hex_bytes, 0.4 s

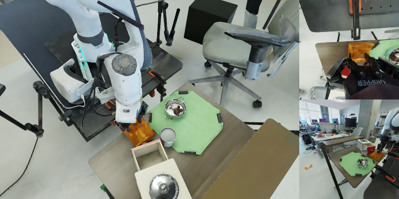R -66 725 376, 0 100 -2, 76 1 65, 56. Camera 810, 0 82 57, 100 0 0

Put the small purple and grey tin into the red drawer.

6EF8D67867FD7FBB24431
